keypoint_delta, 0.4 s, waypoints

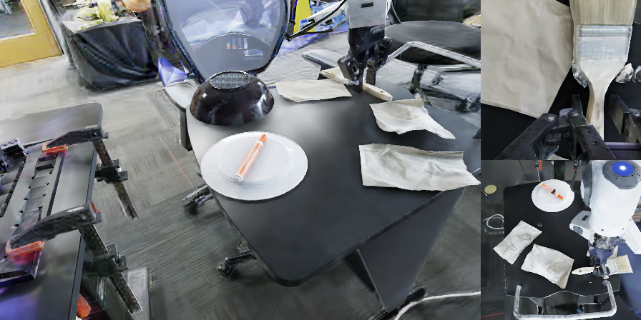R 273 334 680, 17 98 8, 87 -19 46, 36. Camera 350, -4 63 78, 100 7 0

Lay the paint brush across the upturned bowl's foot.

R503505501532494519470507486
